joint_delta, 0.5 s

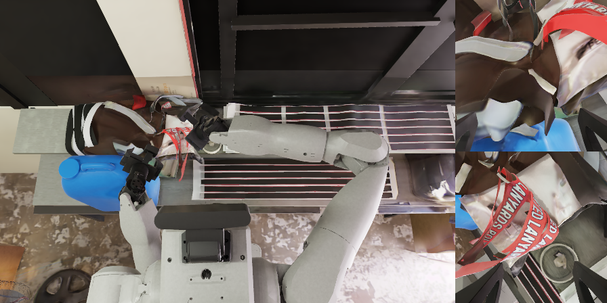R joints -80 -38 93 114 -112 -48 -38, 516 67 479, 30 41 -86, 79 -61 -1, 65. L joints -15 -5 7 -141 -69 46 67, 443 251 461, 78 1 -62, -33 -84 -43, 89. Camera 62 -40 1580, 33 -1 -94, -2 -100 0

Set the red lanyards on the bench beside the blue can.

R478526529490476524482501
